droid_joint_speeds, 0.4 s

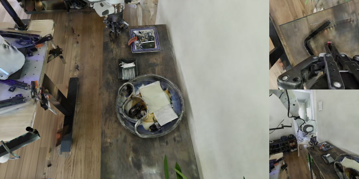R joints 20 26 -4 -128 10 153 116, 514 156 20, -4 5 -100, 95 -32 -6, 8. Camera 564 -526 700, 3 45 -89, 100 -6 0

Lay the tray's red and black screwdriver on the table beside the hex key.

[0.00, 0.00, 0.00, 0.00, 0.00, 0.00, 0.00, 1.00]
